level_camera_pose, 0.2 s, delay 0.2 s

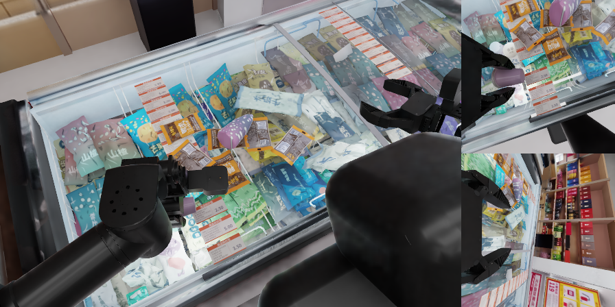R 334 585 523, -65 26 71, 74 0 67, 94. L -116 705 266, 6 99 10, 8 9 -99, 43. Camera 757, 0 86 51, 100 0 0
R583646381435526571574500567094 L471676317506599510508509401043

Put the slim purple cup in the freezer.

L462679308503600509517509402037
